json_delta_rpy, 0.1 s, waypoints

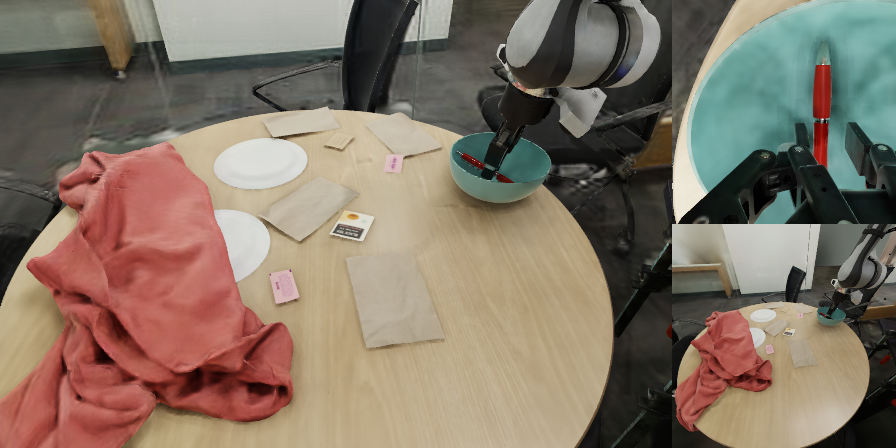R 463 -252 40, 17 -3 -99, 20 98 0, 33. Camera 446 476 492, 32 -69 -65, -91 -40 -2

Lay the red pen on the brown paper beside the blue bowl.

{"arm": {"position": {"x": 3.1, "y": -2.9, "z": -5.8}, "rotation": {"roll": -0.4, "pitch": -1.1, "yaw": 0.5}, "grip": 0.37}}
